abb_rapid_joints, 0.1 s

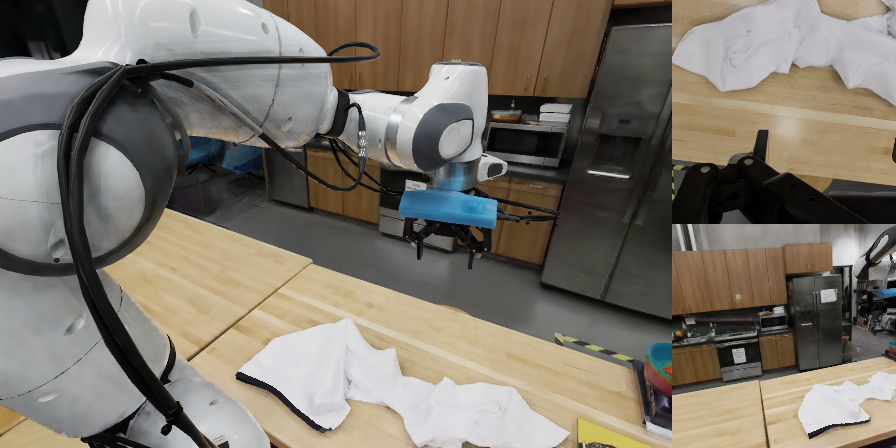R joints -7 -18 -15 -127 -3 115 -24, 447 -189 379, 7 -2 -100, -7 100 -3, 88. Camera -125 -302 742, 77 46 -44, 50 -87 -4
MoveAbsJ [-6.7,-18.0,-15.2,-126.8,-3.5,114.9,-24.1], vmax, fine, tool0;
g_MoveTo 87.8;

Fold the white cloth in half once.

MoveAbsJ [-6.1,-20.6,-12.7,-131.5,-3.6,116.9,-20.6], vmax, fine, tool0;
g_MoveTo 86.9;
